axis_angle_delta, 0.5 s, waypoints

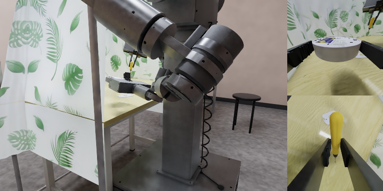R 375 -188 174, 6 43 -90, 85 46 27, 19. L 234 130 129, 93 -36 8, -34 -92 -19, 93. Camera -369 835 278, 52 -82 -24, -84 -54 0

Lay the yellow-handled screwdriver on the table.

right position: 0.0 0.0 0.0; rotation: 0.84 0.41 -0.36 0.1; gripper: 0.5
left position: 1.7 0.1 -2.4; rotation: 0.24 0.58 0.78 10.8; gripper: 7.9
